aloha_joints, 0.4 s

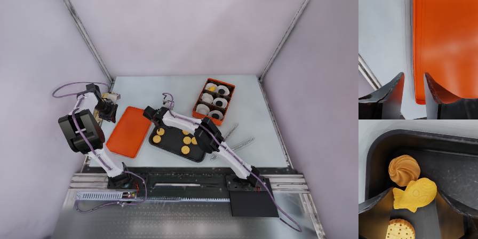R joints 58 149 130 -57 37 67, 351 117 20, 61 -16 -77, -25 -97 0, 55. L joints 23 106 81 -54 9 38, 335 440 86, 24 -8 -97, -28 -96 1, 27. Camera -119 13 857, 51 3 -86, 1 -100 -3
[0.397, 1.857, 1.416, -0.940, 0.157, 0.666, 0.34, 1.017, 2.594, 2.275, -1.001, 0.653, 1.178, 0.69]

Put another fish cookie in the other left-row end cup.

[0.397, 1.857, 1.416, -0.940, 0.157, 0.666, 0.33, 0.996, 2.477, 2.286, -1.058, 0.637, 1.091, 0.55]
